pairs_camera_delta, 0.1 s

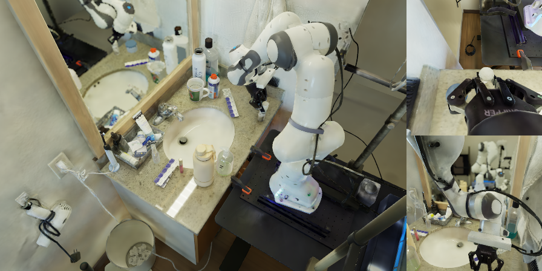R 312 -143 1463, 49 74 46, -54 67 -51, 36. Camera 1193, 0 -59 -81

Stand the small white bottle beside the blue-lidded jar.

position x=-1 y=-2 z=+11 rotation rx=+0.6 ry=-0.1 rz=-0.4 grip=-36
